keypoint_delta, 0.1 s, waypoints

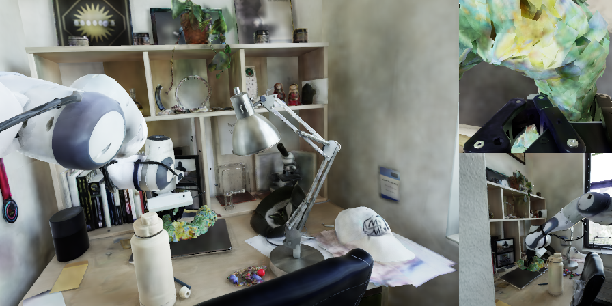R -252 427 875, -8 97 23, -93 1 -37, 40. Camera 523, -1 19 98, 100 6 0

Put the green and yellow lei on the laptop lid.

R546516518451500487527499511
